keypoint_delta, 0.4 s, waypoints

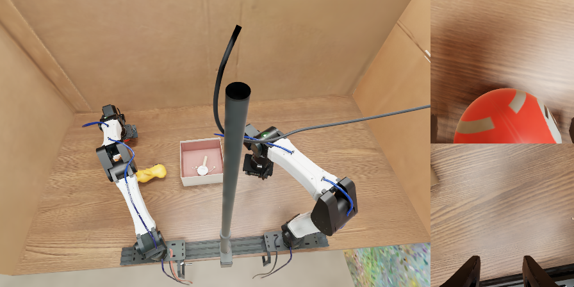R 138 803 393, -2 100 3, 98 2 -21, 31. L -476 964 686, -16 92 36, 95 5 31, 93. Camera 988, -1 83 55, 100 2 0

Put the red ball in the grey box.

R505510499501501494510498491 L500500500
